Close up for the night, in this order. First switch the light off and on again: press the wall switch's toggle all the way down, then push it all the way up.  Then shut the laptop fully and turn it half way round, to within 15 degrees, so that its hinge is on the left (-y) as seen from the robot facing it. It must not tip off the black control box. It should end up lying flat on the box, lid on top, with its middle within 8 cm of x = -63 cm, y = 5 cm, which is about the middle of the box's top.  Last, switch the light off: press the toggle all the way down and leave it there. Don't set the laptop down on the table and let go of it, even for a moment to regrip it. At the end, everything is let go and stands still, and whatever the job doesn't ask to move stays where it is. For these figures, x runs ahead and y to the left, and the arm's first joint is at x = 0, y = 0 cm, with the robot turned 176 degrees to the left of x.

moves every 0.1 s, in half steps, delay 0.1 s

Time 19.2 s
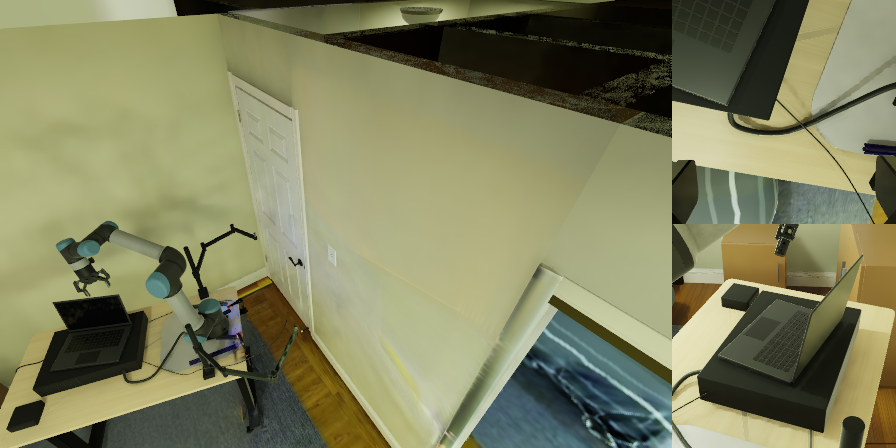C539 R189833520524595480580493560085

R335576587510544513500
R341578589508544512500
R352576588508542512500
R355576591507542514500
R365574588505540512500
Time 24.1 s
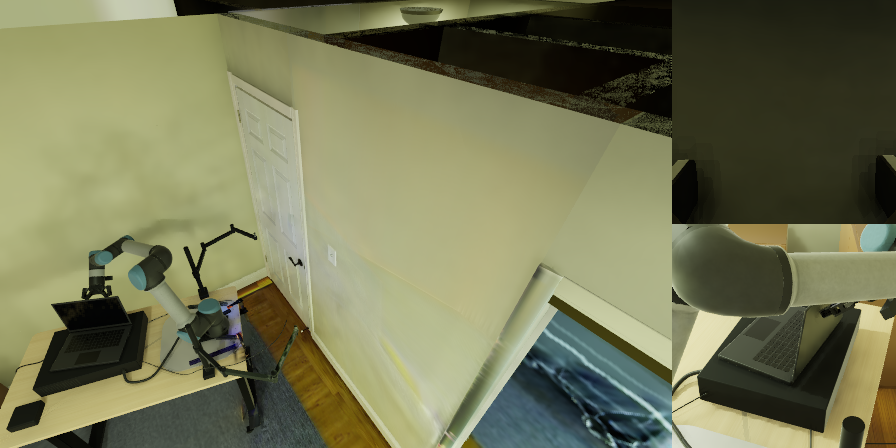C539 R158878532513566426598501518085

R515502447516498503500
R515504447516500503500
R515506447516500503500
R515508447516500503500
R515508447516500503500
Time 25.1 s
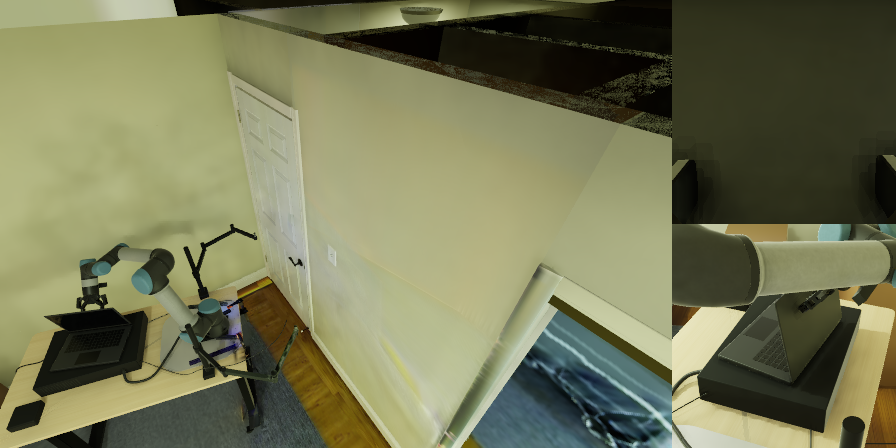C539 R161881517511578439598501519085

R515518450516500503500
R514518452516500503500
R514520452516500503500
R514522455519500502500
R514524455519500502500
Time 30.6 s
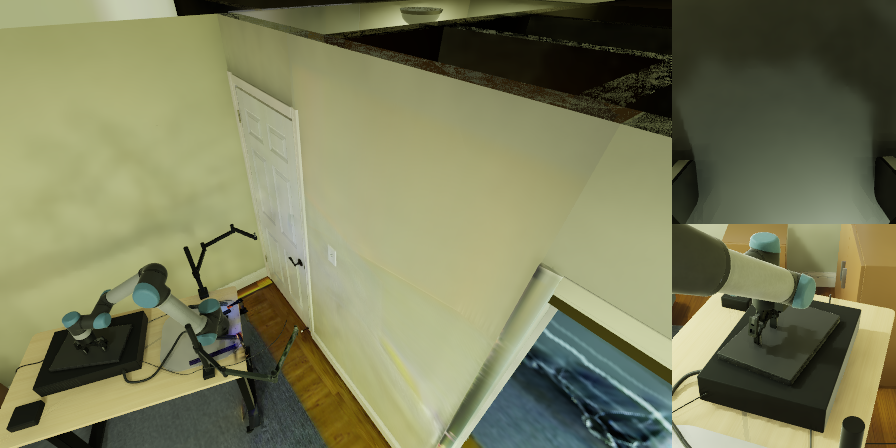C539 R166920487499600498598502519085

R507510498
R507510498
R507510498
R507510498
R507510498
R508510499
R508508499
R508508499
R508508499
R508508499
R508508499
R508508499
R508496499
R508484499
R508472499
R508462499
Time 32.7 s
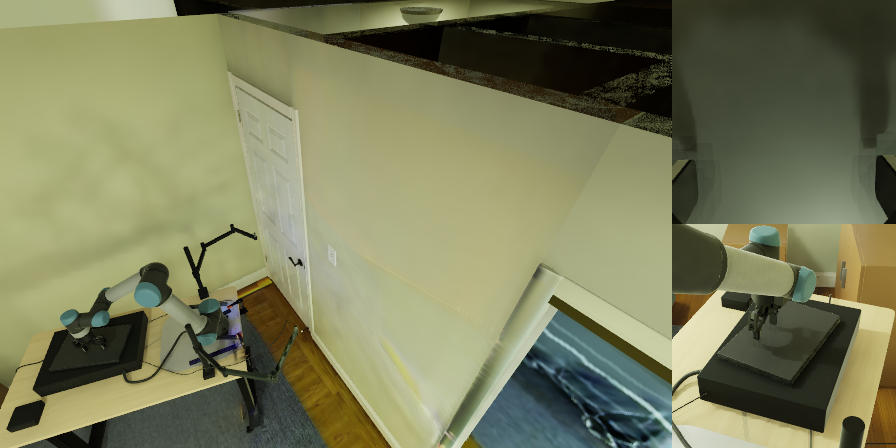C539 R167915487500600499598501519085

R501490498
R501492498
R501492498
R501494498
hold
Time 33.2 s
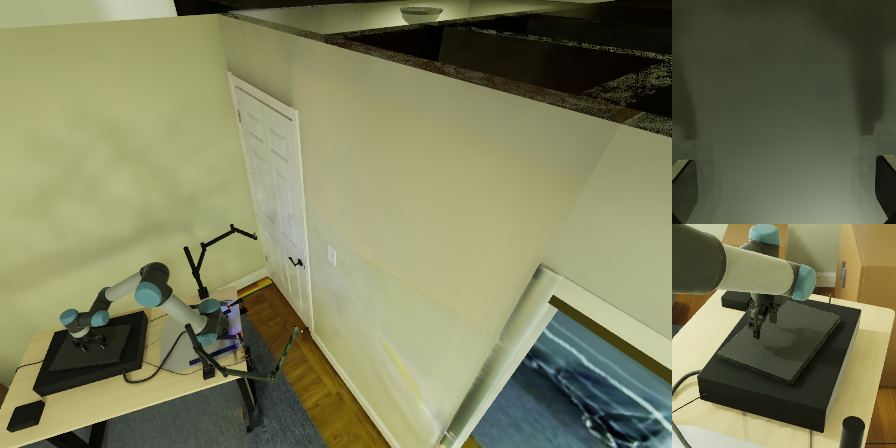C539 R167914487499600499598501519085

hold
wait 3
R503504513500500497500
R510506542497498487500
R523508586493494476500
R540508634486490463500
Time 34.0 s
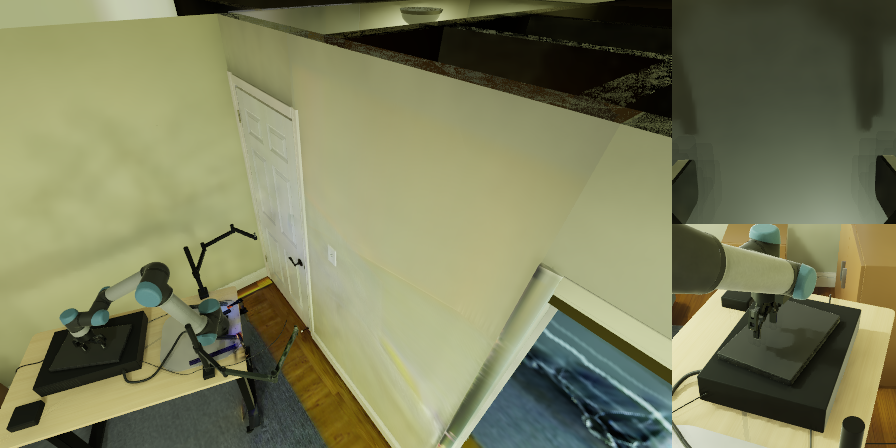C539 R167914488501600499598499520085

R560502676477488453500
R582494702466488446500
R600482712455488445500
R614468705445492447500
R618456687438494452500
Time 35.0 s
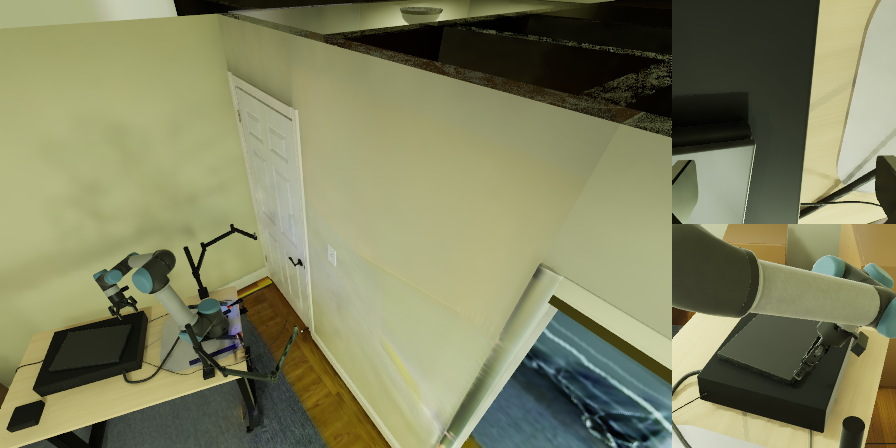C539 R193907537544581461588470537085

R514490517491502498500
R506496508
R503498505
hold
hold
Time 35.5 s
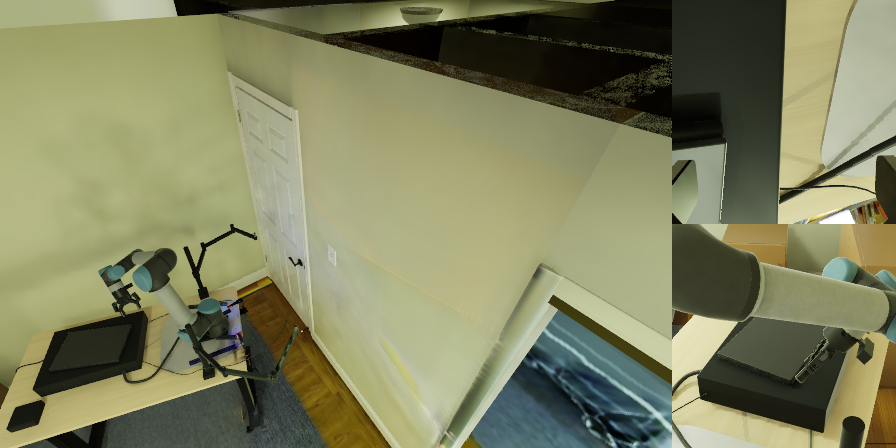C539 R195906540545578457588471538085

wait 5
R500512497
R501524496
R499536494
R501546493
R501552493
R502554491
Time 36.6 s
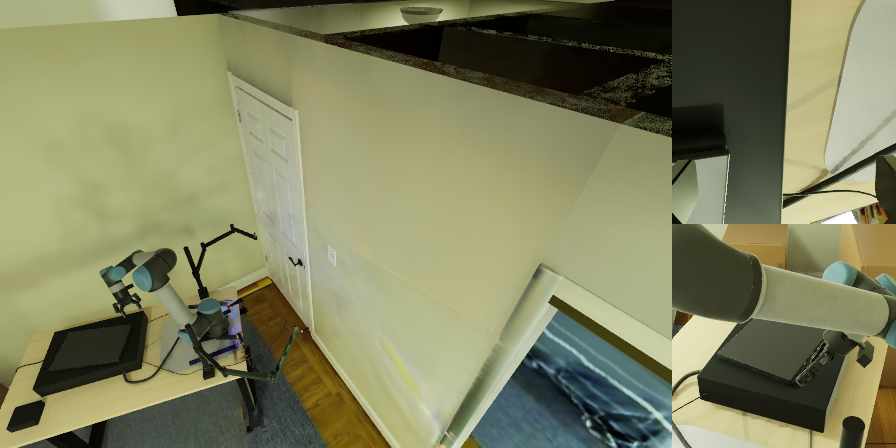C539 R195908540544578456588471537085

R502554491
R502554491
R502554491
R502556491
R502554491
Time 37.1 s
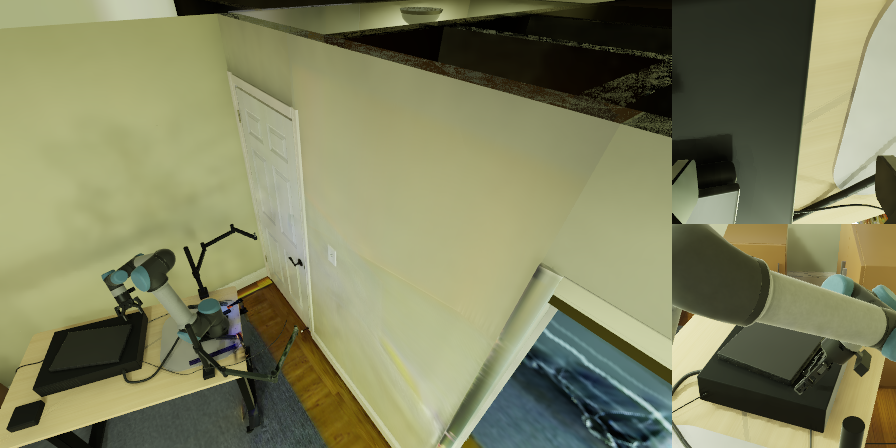C539 R195916539544579456588471537085

R503542490
R504530485
R506518484
R505512481
R505510481
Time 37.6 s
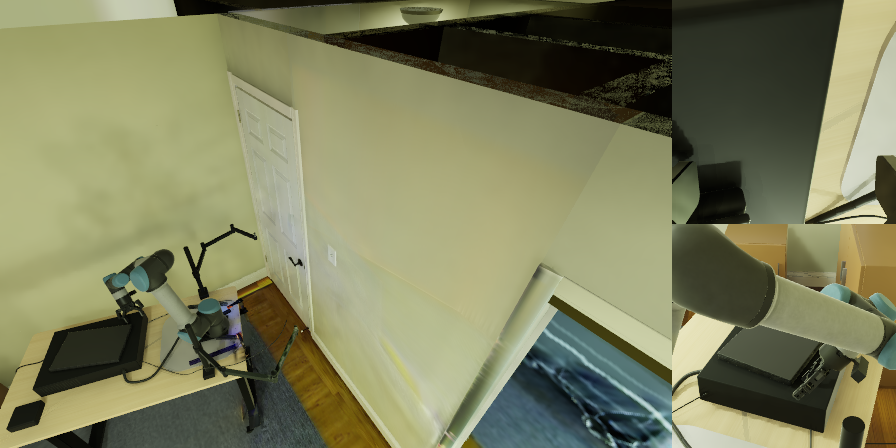C539 R195920538544579456588471537085

R507508479
R507506479498502499500
R509504479
R509504479498504499500
R511502478
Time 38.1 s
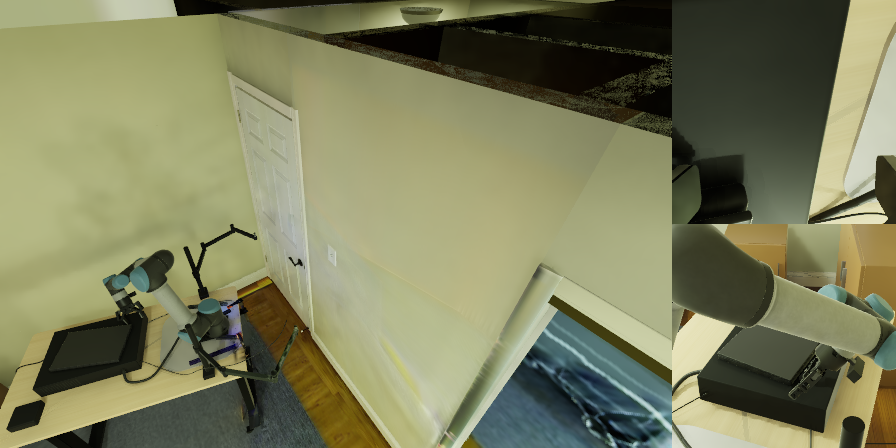C539 R196921536544578456588471537085

R514502470500508500500
R516502464500510500500
R514502467500508500500
R515502463500508500500
R517502460498510499500
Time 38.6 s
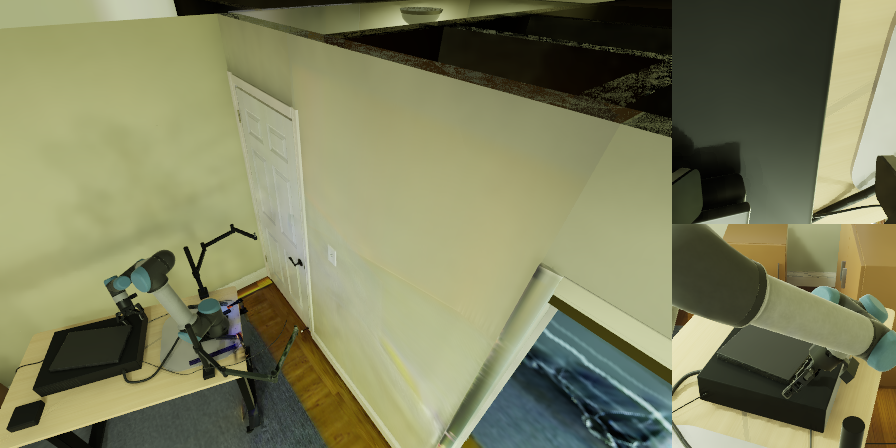C539 R197921532542578454590471533085

R515502466498508499500
R515500463498508499500
R516500459498510499500
R514500465500508500500
R515500460500508500500
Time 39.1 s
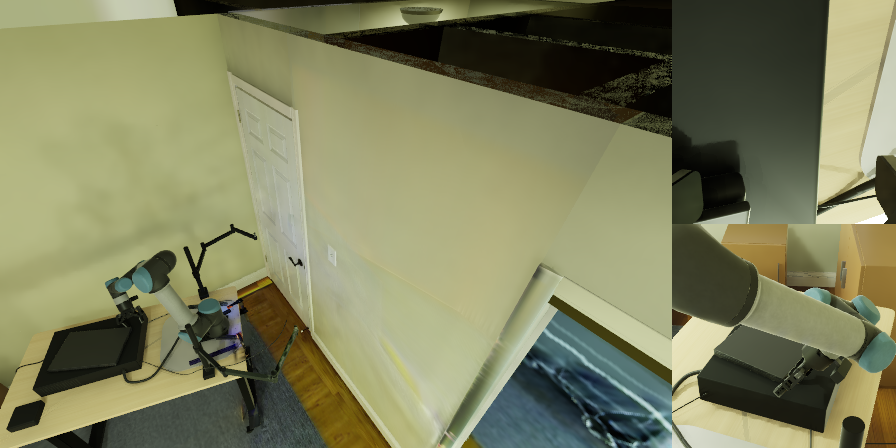C539 R199921527540578452591471529085

R514500457500510500500
R512500466500508500500
R513500462498508499500
R513500459498508499500
R511500465498506499500
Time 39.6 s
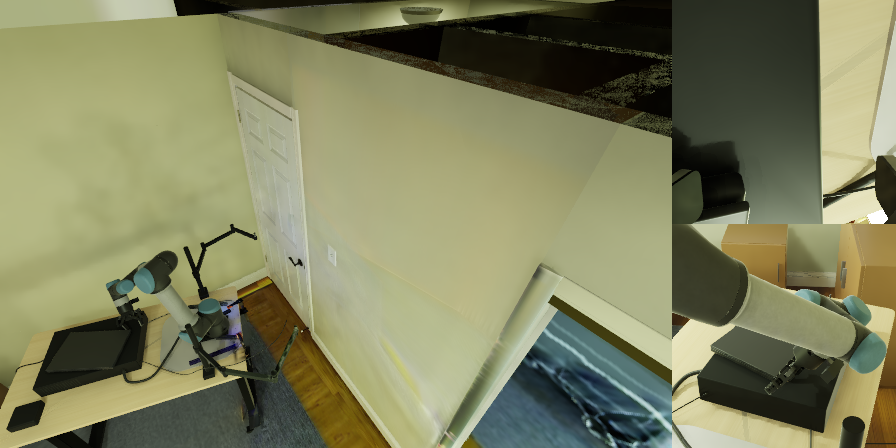C539 R201921522538578450593471525085

R512500460500508500500
R513502456500510500500
R512502463500508500500
R512502460500510500500
R512500458498510499500
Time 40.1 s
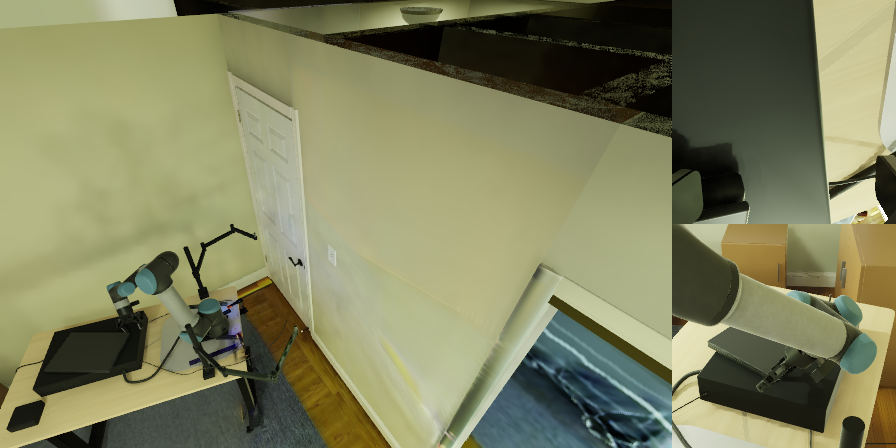C539 R202921517535578449594471520085

R509500464498508499500
R509500461498508499500
R510500456500510500500
R509500464500508500500
R509500461500508500500
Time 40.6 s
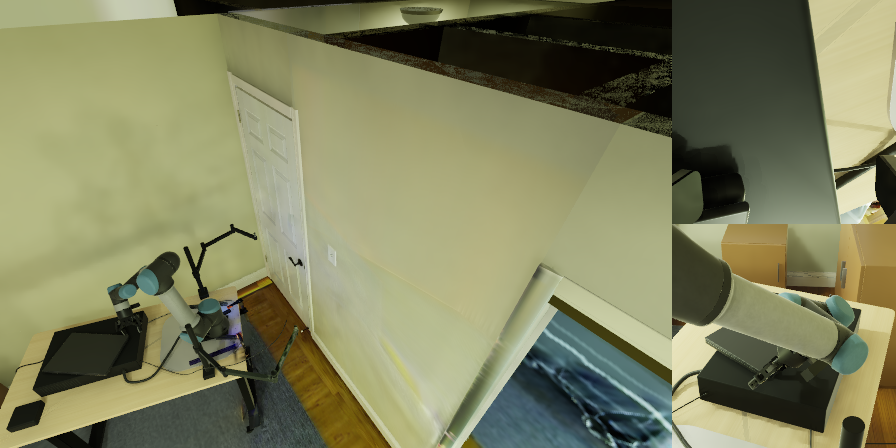C539 R204921512533578447594471516085

R509500458500510500500
R508500465498508499500
R507500459498508499500
R507500457498510499500
R506500464500508500500
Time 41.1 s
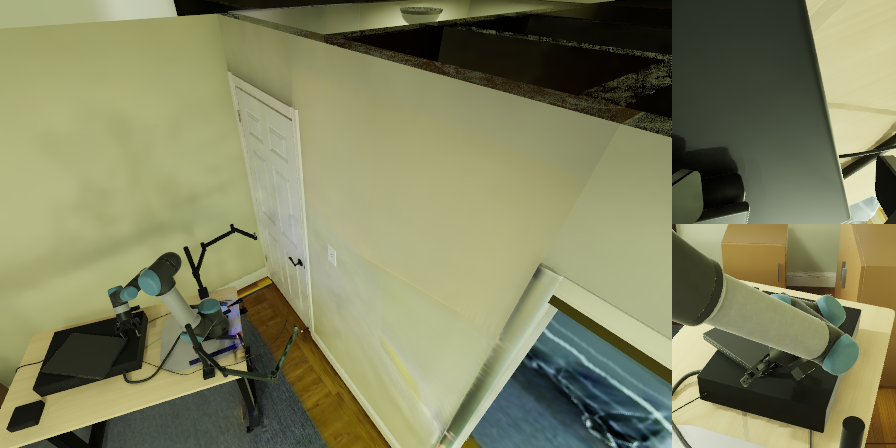C539 R205921507531578445595471511085

R505500465500506500500
R505500468500506500500
R506496487
R507494504
R507490516
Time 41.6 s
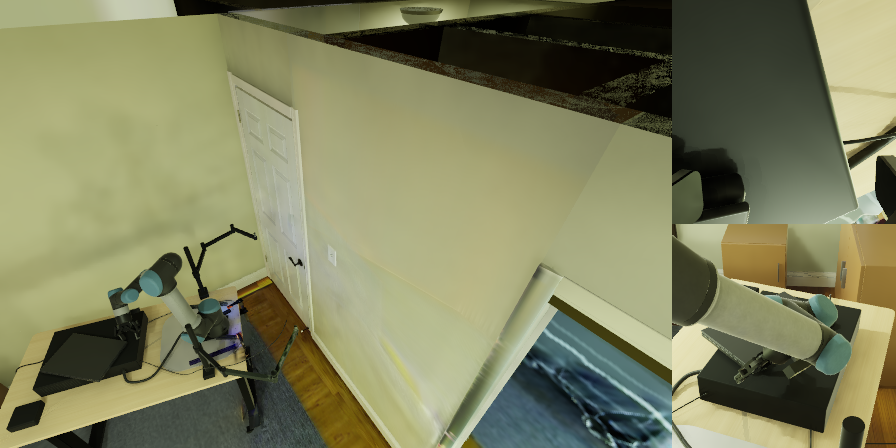C539 R205921503529578444595470508085

R507490526
R507490529
R507482524
R506472518
R504464514
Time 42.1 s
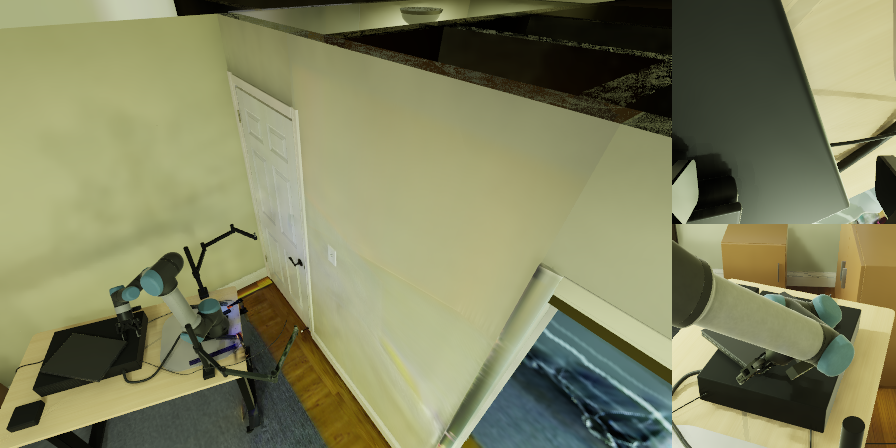C539 R206919507528578444595471507085

R502456510
R499452507
R499450507
R499460504
R499472504
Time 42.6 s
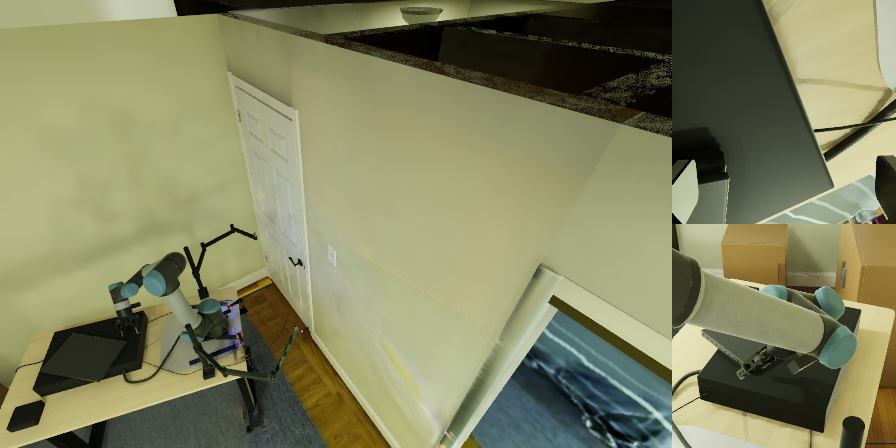C539 R207913508528578444595470507085

R497484503
R499492502
R499496502
hold
hold
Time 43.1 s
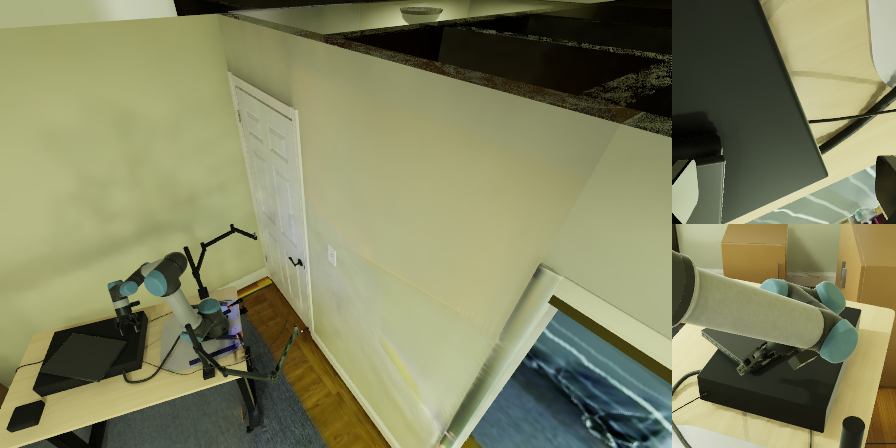C539 R207910508528578444595470507085

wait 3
R494502501
R478502505507498501500
R454504509516494500500
R420508512527490502500
R385510511537486505500
R349514508548484508500
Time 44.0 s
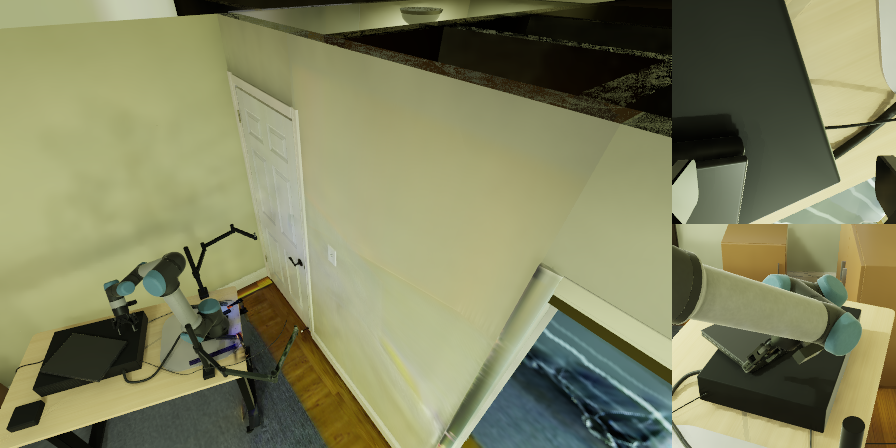C539 R202910509529581449595471508085

R314516497557484513500
R284516483563484518500
R258516461569486526500
R238514435571490533500
R295512440555492527500
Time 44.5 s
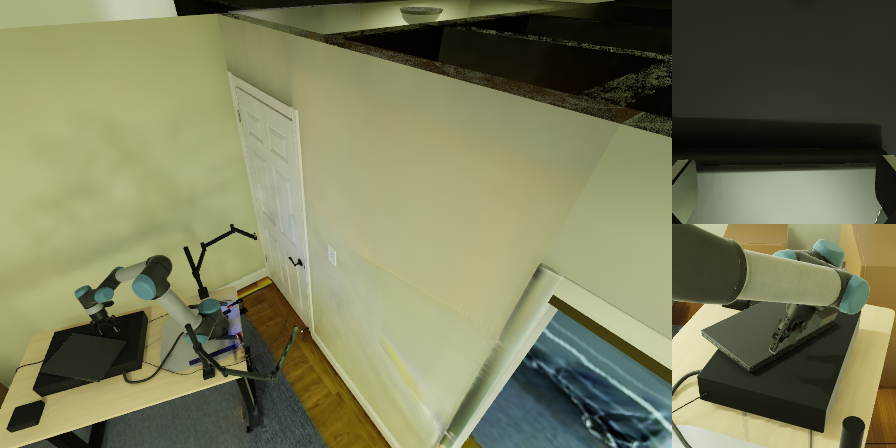C539 R173912509526594478597475507085

R290510415555496534500
R289506391552498540500
R278502361553500549500
R325502379542502540500
R331498359540504546500
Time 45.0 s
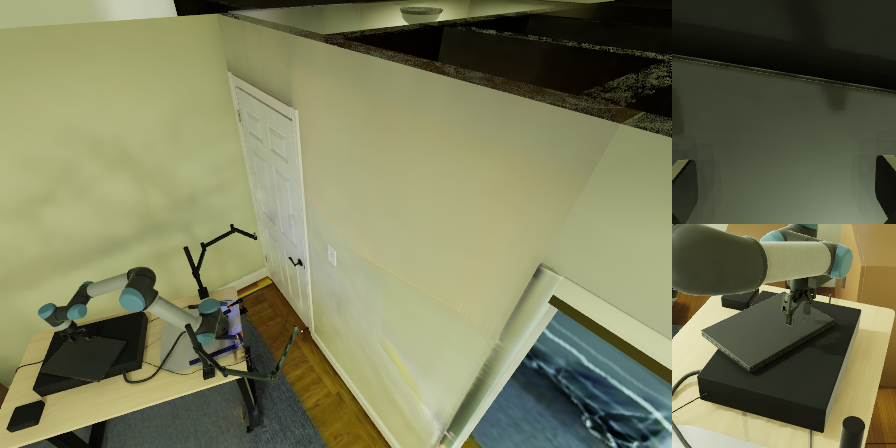C539 R143912499509599505599490505085

R344496340536506550500
R349492321535506555500
R362490309530508558500
R385488309525508557500
R411488325519508552500
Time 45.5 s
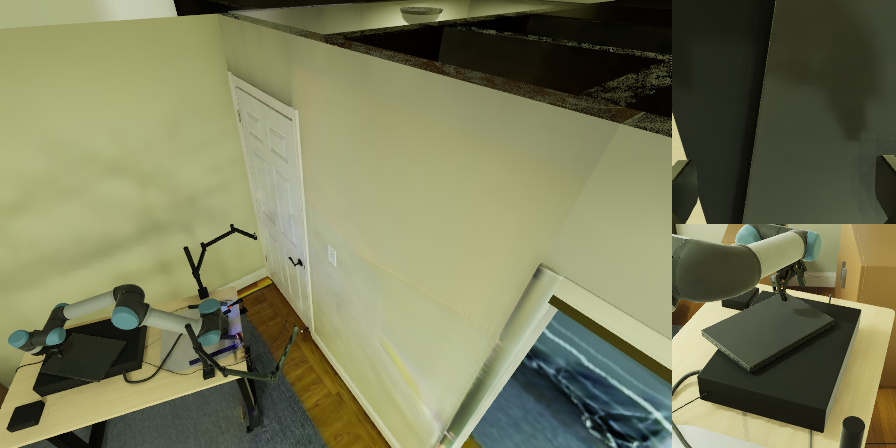C539 R115910473481594527598519503085

R436490351514506543500
R459496389509504530500
R477500427505504519500
R490506456504502511500
R495508475
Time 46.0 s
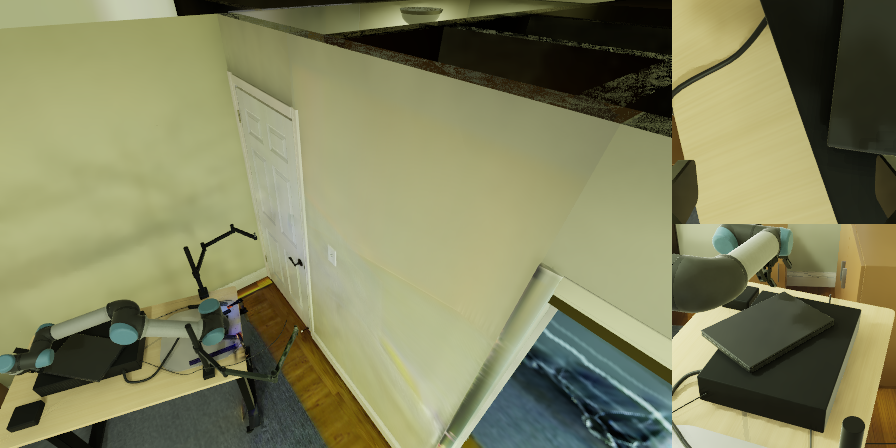C539 R105908454463586535592539502085

R499510486
R500510490
R501510493
R502510494
R501508496
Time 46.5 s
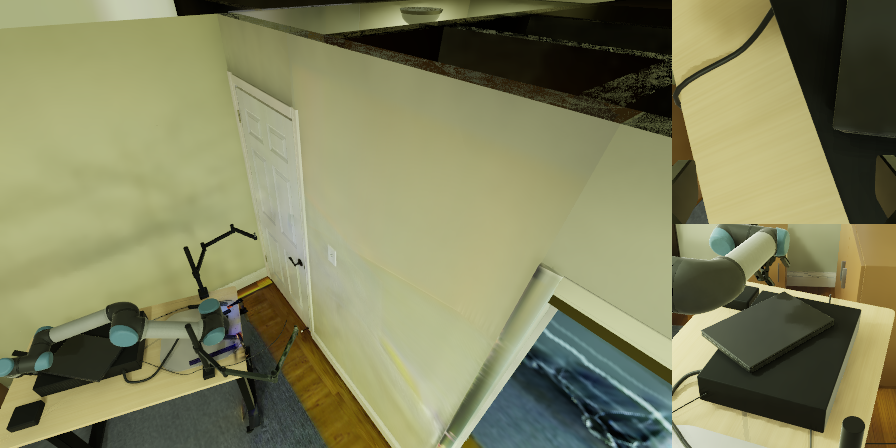C539 R105908451462585536592540502085

R501504498
hold
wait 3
R500510503
R500522503
R500534503
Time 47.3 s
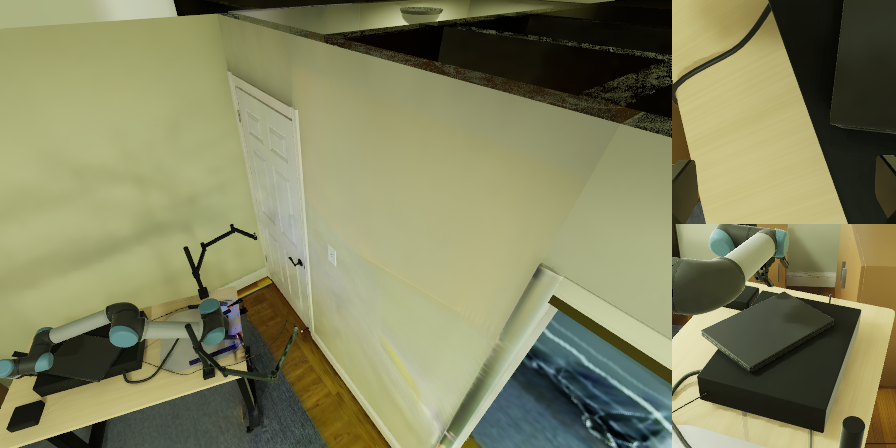C539 R105909451462585536592540502085

R500544503
R500550503
R499554504
R501548506
R501536508
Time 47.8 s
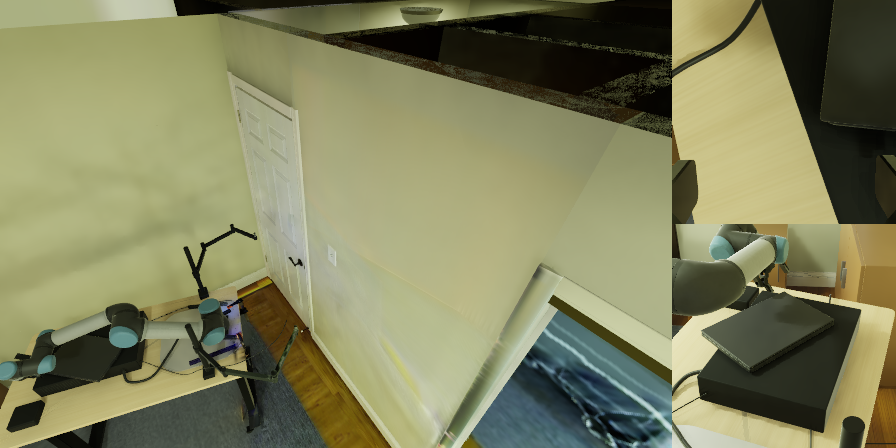C539 R105914451461585536591541502085

R503524513
R503516515
R503510518
R502504520
R501500521500502500500
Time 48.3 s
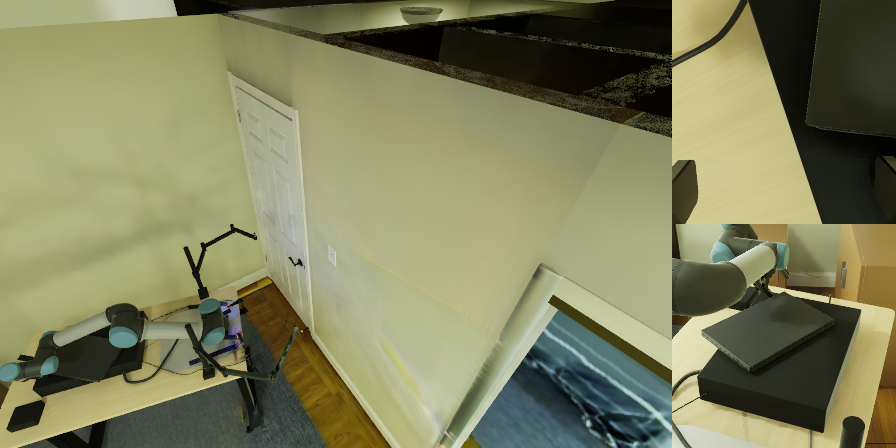C539 R105919452462585536592540502085

R499498523
R499496523500504500500
R498494524500506500500
R497494526500506500500
R498494534500510500500
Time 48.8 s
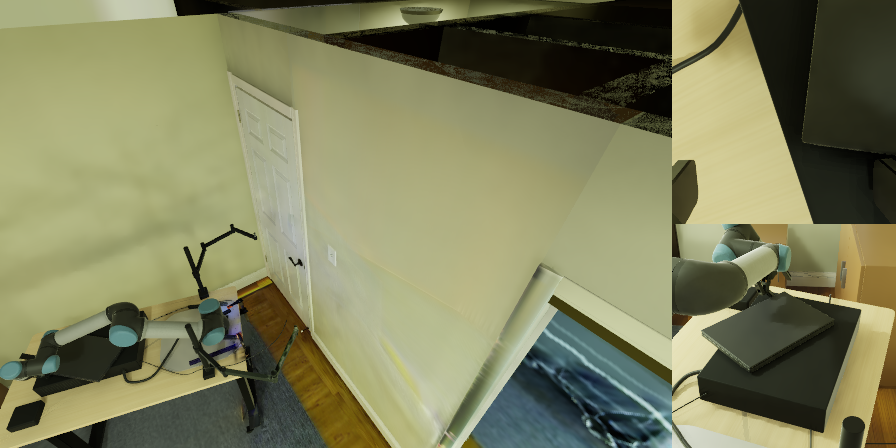C539 R105919454462585536592540501085

R497494544500512500500
R497494542500510500500
R496492546500512500500
R496492549500512500500
R497492542500510500500
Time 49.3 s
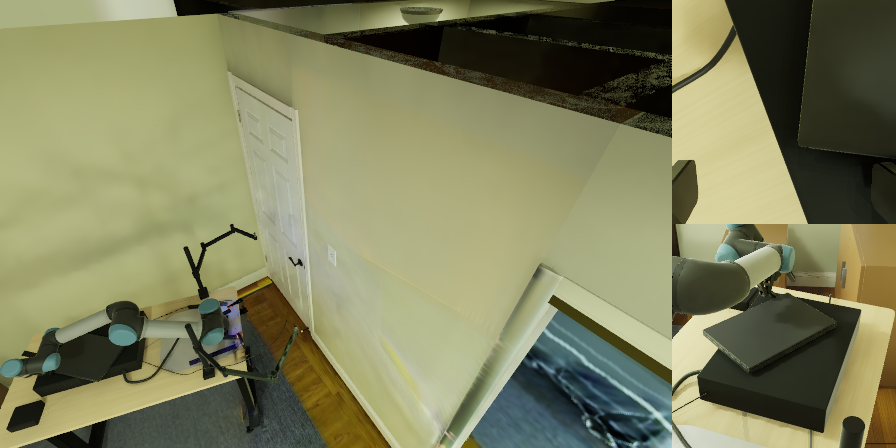C539 R105919458464585537592540497085

R499492546500512500500
R499492548500512500500
R498492543500510500500
R500492547500512500500
R501492550501512498500
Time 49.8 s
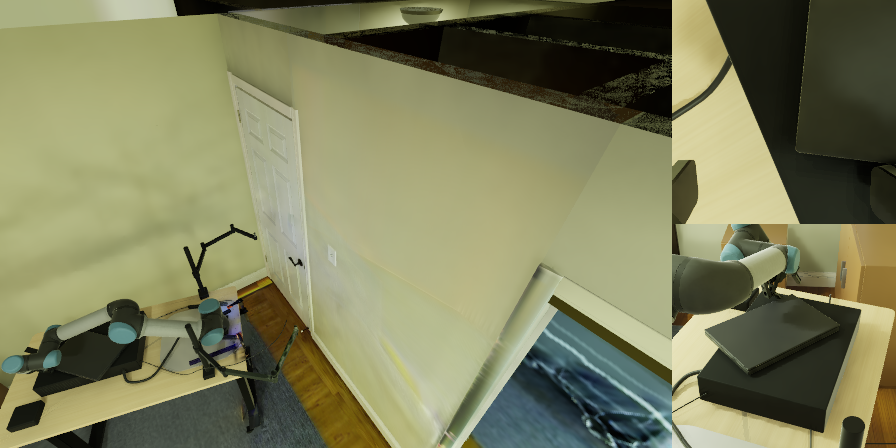C539 R105919463466586539591540492085

R500492554501514498500
R500492547501512498500
R502494548502512501500
R503494549502514501500
R502494554502514501500
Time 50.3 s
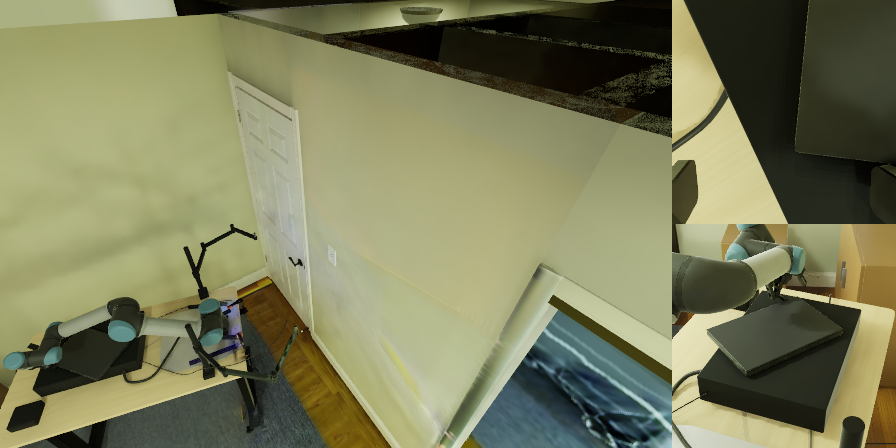C539 R105919469468586541591540487085

R502492545500512500500
R502492548500512500500
R503492549501512498500
R505492553501514498500
R504492545501512498500
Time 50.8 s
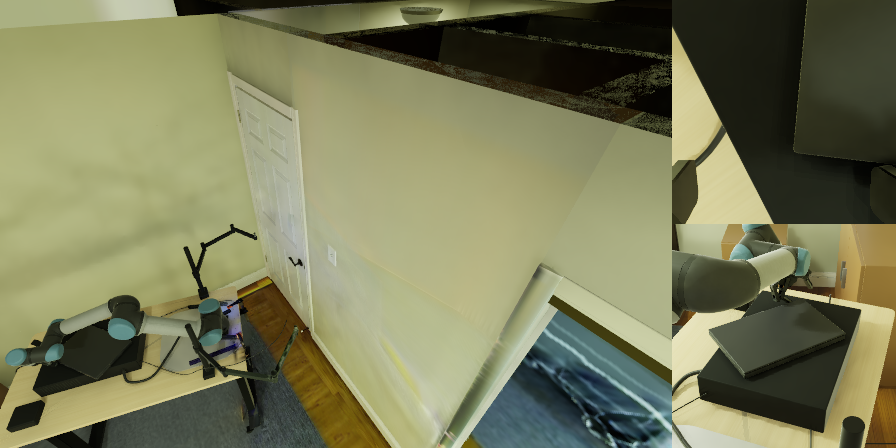C539 R105920475471586542590540481085

R506492546500512500500
R506492549500512500500
R508492553500514500500
R507492545500512500500
R509492546503512500500
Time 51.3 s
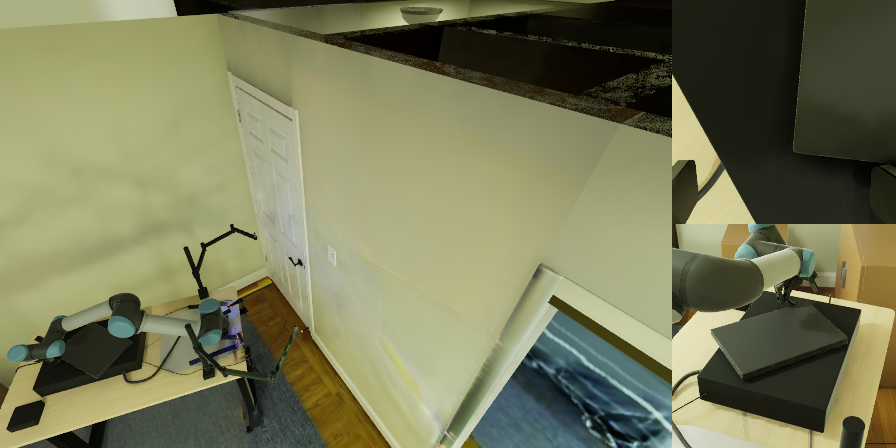C539 R106920480473586544589540476085

R509494549503512500500
R509494552503514500500
R507494545500512500500
R510492547500512500500
R512492549500512500500
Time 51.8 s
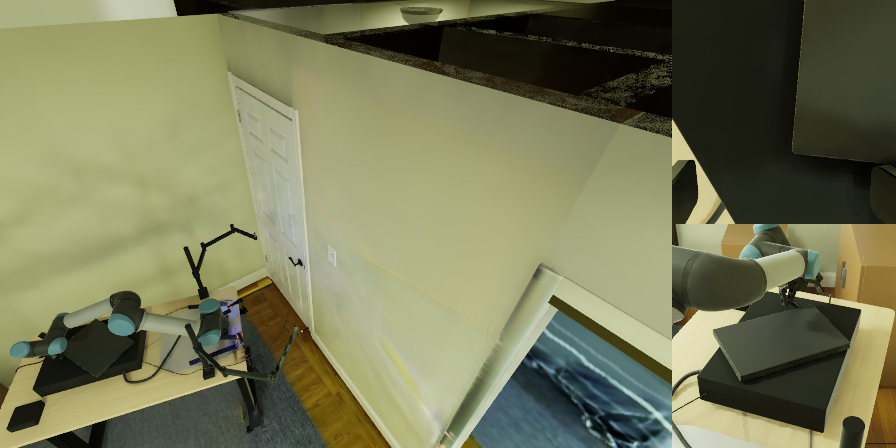C539 R107920486476586546587540471085

R512492551500514500500
R511494543501512498500
R513494544501512498500
R513494547501512498500
R515494551501514498500
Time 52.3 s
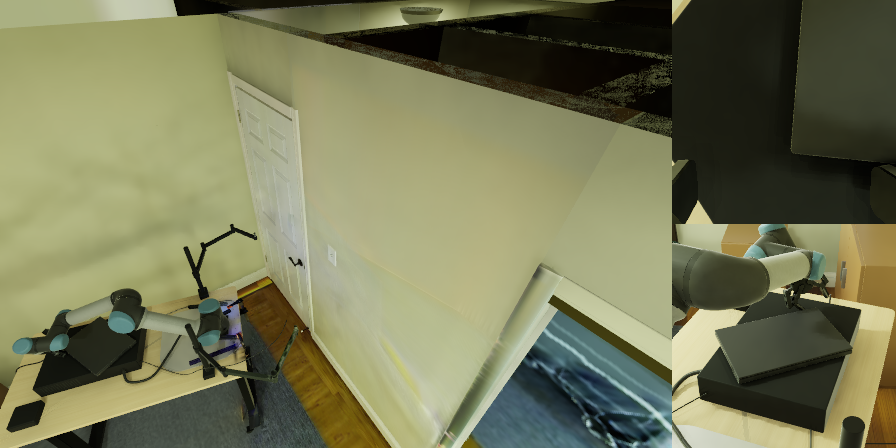C539 R109920492479586547585540466085

R513494541500512500500
R513494544500512500500
R514494545500512500500
R517494548500514500500
R515492541501512498500
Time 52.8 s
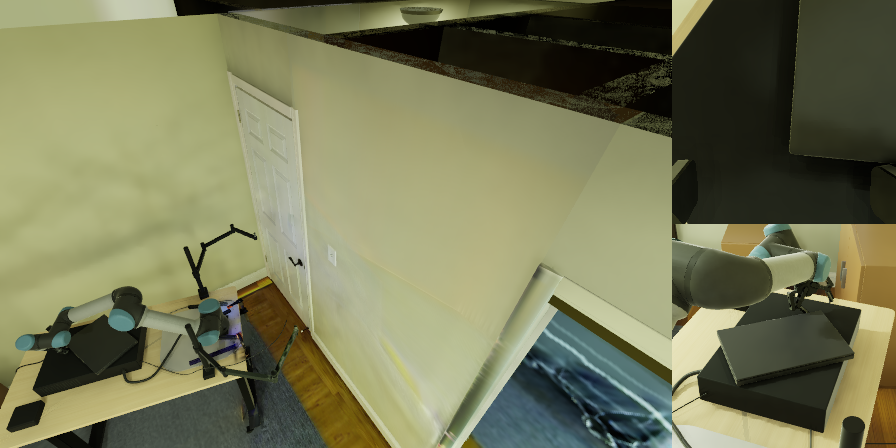C539 R110920498482586548583539460085

R517492542501512498500
R517492545501512498500
R519494549501514498500
R515494541500512500500
R517494542502512501500
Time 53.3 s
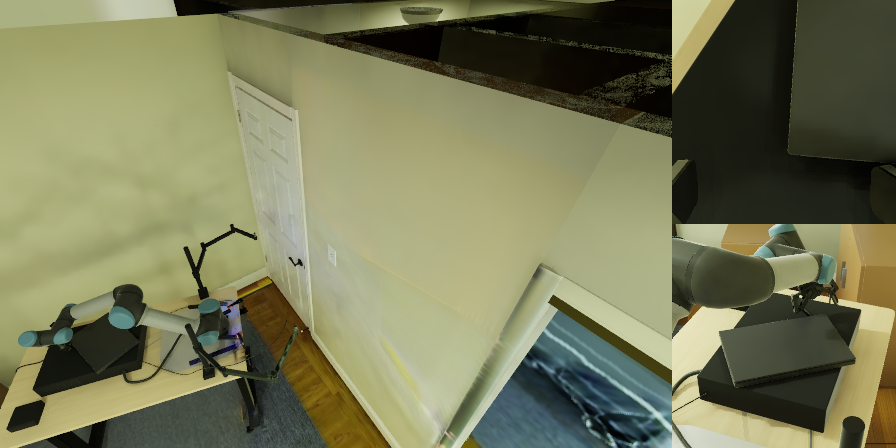C539 R112920503485586549580539455085

R518494544502512501500
R522494546500514500500
R519494539501510498500
R520494542501512498500
R521494543501512498500
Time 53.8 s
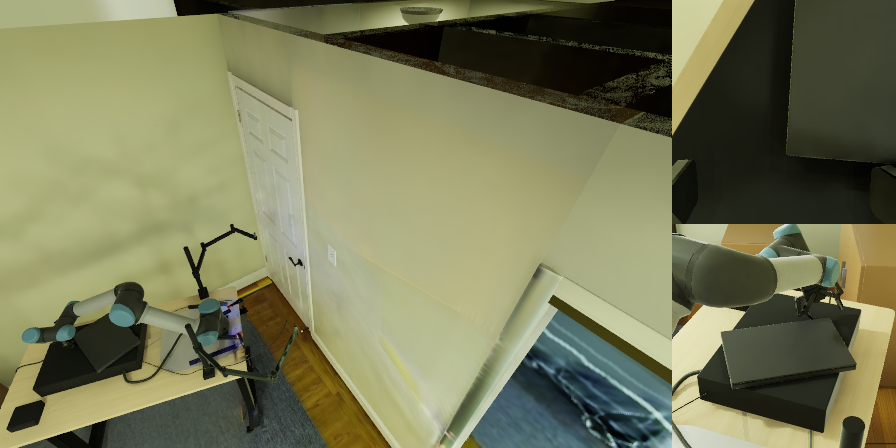C539 R115920508488586550578540451085

R524494546500514500500
R519494539500512500500
R522494539500512500500
R524494540500512500500
R526494544501514498500
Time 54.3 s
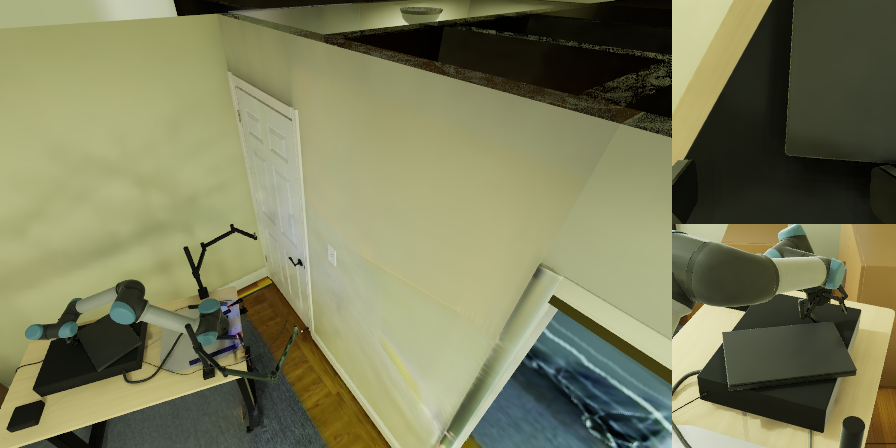C539 R117920513491586550575539447085

R521494538501510498500
R522494539501512498500
R524494540501512498500
R522494536500510500500
R511490522500508500500
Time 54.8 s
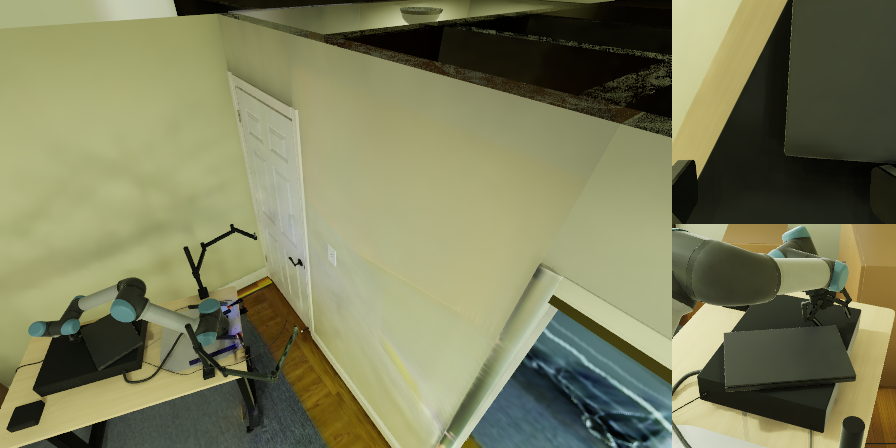C539 R120920518494586551571539442085

R496486507
R487482494
R482480490
R485474490
R488468493
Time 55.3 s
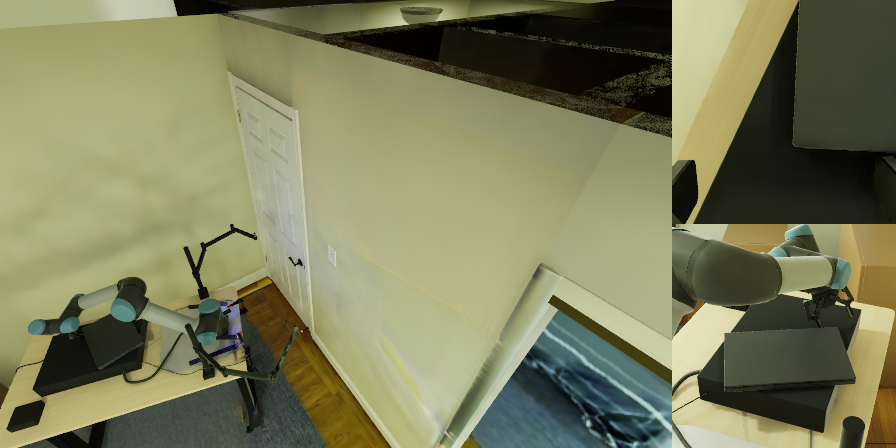C539 R120918519495586551570539440085

R492460494
R495454496
R495452496
R497446497
R497448497
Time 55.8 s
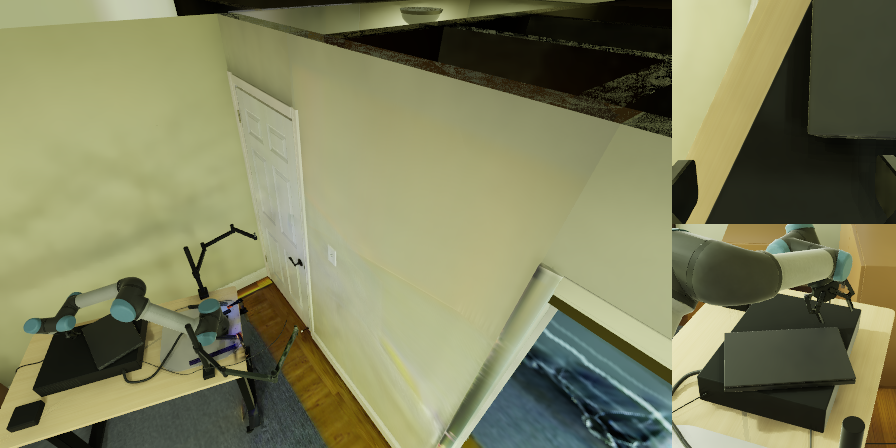C539 R119913518496586551570539440085

R497456497
R498468499
R498476499
R498482499
R500486500
